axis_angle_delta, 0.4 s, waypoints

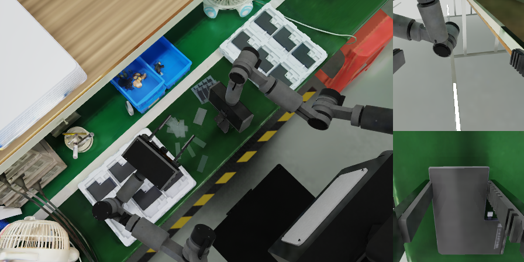R 422 -81 51, -10 16 -98, 99 -7 -11, 43. L 480 71 250, 7 -96 26, 99 9 7, 86. Camera 268 208 1187, 18 -17 -97, -70 -72 0

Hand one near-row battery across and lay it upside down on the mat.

right position: 1.3 -4.4 -0.8; rotation: -0.91 -0.32 -0.26 14.7; gripper: 3.1
left position: 0.0 -0.1 0.0; rotation: 0.94 -0.33 -0.11 1.0; gripper: 8.6
